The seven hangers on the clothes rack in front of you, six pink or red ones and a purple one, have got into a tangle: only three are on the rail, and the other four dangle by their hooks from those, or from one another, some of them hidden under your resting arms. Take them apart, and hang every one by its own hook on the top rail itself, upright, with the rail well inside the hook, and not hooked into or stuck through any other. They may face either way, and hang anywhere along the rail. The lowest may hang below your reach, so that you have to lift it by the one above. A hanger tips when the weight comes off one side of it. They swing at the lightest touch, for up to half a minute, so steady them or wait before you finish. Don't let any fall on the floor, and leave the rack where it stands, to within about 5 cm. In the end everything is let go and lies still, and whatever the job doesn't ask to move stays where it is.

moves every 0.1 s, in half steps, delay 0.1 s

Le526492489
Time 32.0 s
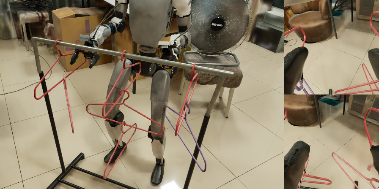C534 R442627489476533409403501526079e473609572 L524619459464530412411519542079e559613541

Le551482476
L496502501e566472466
L493506505e561466464
L495506504e558460460
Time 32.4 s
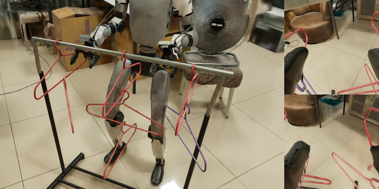C534 R442627489476533409403501526079e473609572 L525619459465529411412522542079e567610537

L496502501
hold
L506502498
L511500496
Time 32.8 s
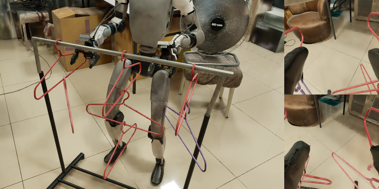C534 R442627489476533409403501526079e473609572 L524620459463529412412519543079e572607534

L508500497
hold
hold
hold
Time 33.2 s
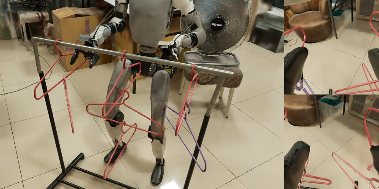C534 R442627489476533409403501526079e473609572 L524620459464530411411519542079e573606533

hold
hold
L506514500503494501460
L513528500506488504460
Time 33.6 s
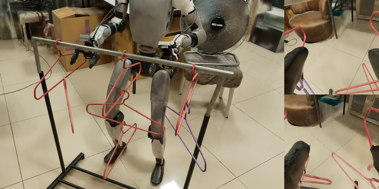C534 R442627489476533409403501526079e473609572 L525620459465530411411519542066e572606534

L522552503512478509461
L529572505516472509480
L534582507519468510492
L537582508518466509500
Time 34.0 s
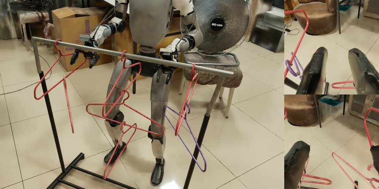C534 R442627489476533409403501526079e473609572 L528631460476536410405509529028e569609536

L529558509512476504500
L531558510511474502500
L534564511514470504500
L525552510511476502500
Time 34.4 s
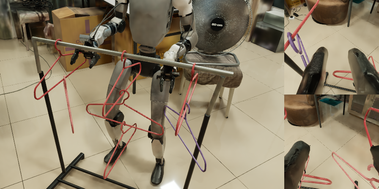C534 R442627489476533409403501526079e473609572 L533642461490543410401503512028e564611539

L526554512513476502500
L528558513514472504500
L528568520519466506500
L528562520517468505500
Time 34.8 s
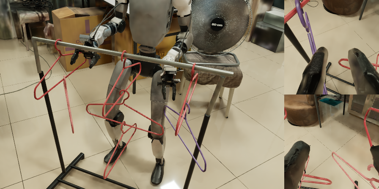C534 R442627489476533409403501526079e473609572 L539652463505551414400500495028e559613540

L521548518514474504500
L517540517511480502500
L512532515509484501500
L507528514509486501500
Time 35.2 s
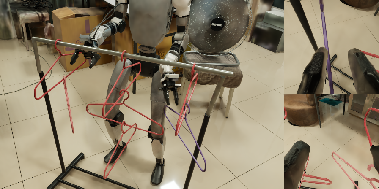C534 R442627489476533409403501526079e473609572 L543659466516557419402500480028e555613540

L503524514507488502500
L502520512507492502500
L500518511505492502500
L499518509505492502500
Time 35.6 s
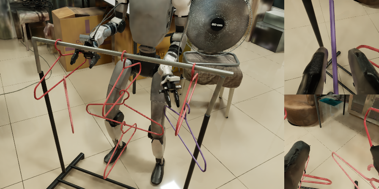C534 R442627489476533409403501526079e473609572 L545662467522560423404500473028e553614540

L500518511505492502500
L499514509505496502500
L494508506
L491504503
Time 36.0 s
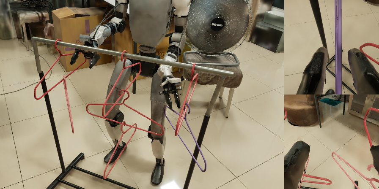C534 R442627489476533409403501526079e473609572 L546664468525561425405500468028e552614539

L489504504
L489504504
L491502503
L492500503
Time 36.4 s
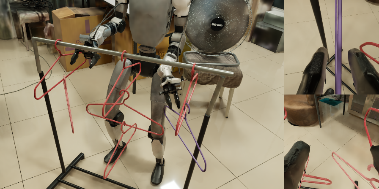C534 R442627489476533409403501526079e473609572 L546664469525562425405500468028e551614539

L494500502
hold
hold
hold
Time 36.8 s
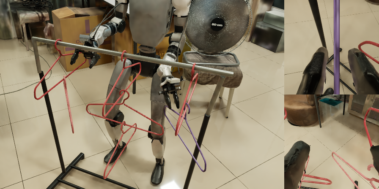C534 R442627489476533409403501526079e473609572 L545664469524562425405500469028e551614539

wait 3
L505510490
L509520478501498497500
L512526468
L521528469
L519520483501498497488
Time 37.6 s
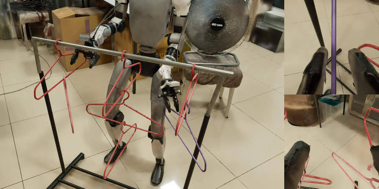C534 R442627489476533409403501526079e473609572 L545668464524562425405500469028e549613534

L515510495499498498488
L508502499499500498493
L505498496
L506500498
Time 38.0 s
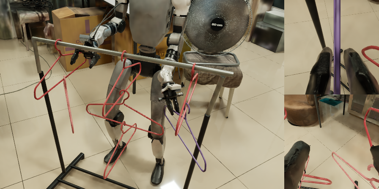C534 R442627489476533409403501526079e473609572 L546669464525562426405500469016e548612532

L506500498
L504500499500500500484
L502500499500500500484
L502500499500500500494
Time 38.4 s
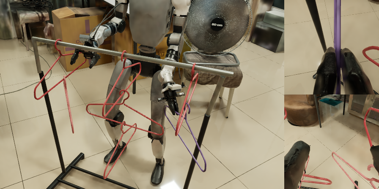C534 R442627489476533409403501526079e473609572 L547669464525562426405501469007e548612532

L502500499500500500494
L500500500500500500494
L500488500
L500474500
L497464499
L492458496
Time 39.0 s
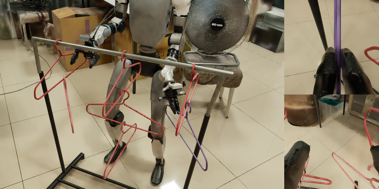C534 R442627489476533409403501526079e473609572 L548667464525562426405502469007e550613533

L491460499
L492460501
L492462507
L492466513
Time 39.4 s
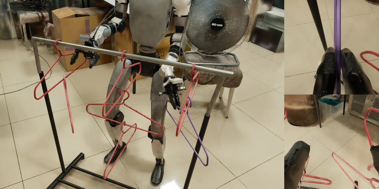C534 R442627489476533409403501526079e473609572 L547661464525562426405502469007e553613537

L488470519
L486474522
L485484524
L485490522
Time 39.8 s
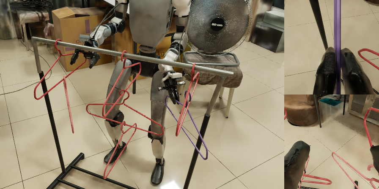C534 R442627489476533409403501526079e473609572 L546657468525562426405502469007e554614541

L488496519
L491496512
L493498511
L494498513
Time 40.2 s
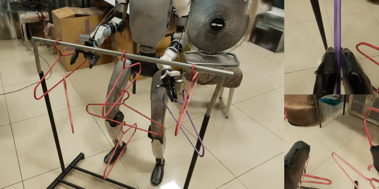C534 R442627489476533409403501526079e473609572 L544657471524563426405501469007e554614544

L493498515
L492498513
L494496508
L497496503
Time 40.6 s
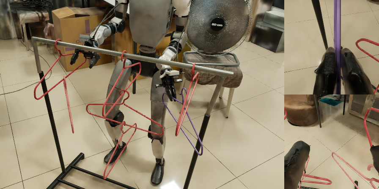C534 R442627489476533409403501526079e473609572 L544658474524563426405501469007e554614545

L498496501
L498496501
hold
hold
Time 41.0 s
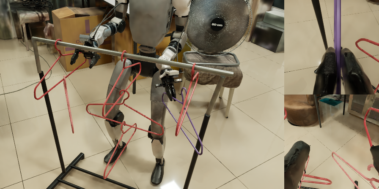C534 R442627489476533409403501526079e473609572 L543658474525563426405501469007e554614546

hold
hold
hold
hold
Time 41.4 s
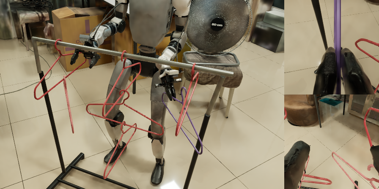C534 R442627489476533409403501526079e473609572 L543657474525562426405501469007e554614546

hold
L498498501500506500494
L496496501500514500494
L491492505502524499494
L487488507504532501494
L485484512505538502494
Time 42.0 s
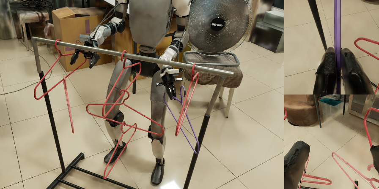C534 R442627489476533409403501526079e473609572 L543656474517562423402503480007e559613547

L483482517506542504494
L488468521504542505494
L493456524502542506494
L508430529499540504494
